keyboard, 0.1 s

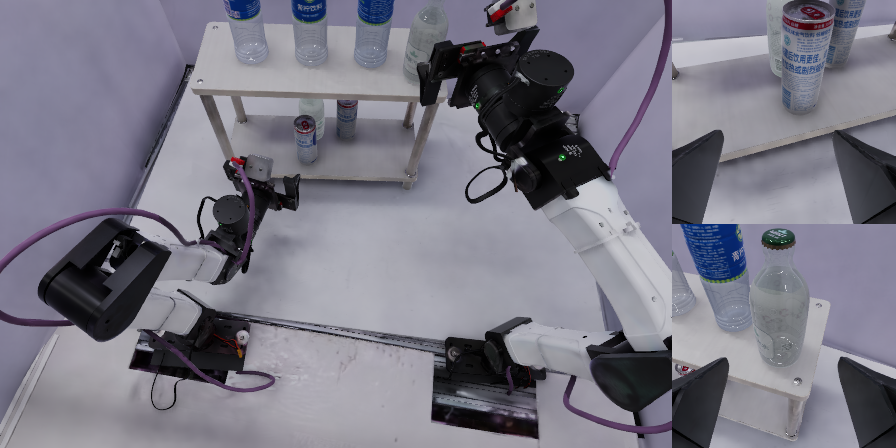R 185 408 495, -28 3 96, 96 -1 28, 88. L -117 691 483, 31 -1 95, 95 -1 -31, 88. Camera 828, 2 89 46, 100 -2 0

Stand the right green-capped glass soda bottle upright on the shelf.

R> r1
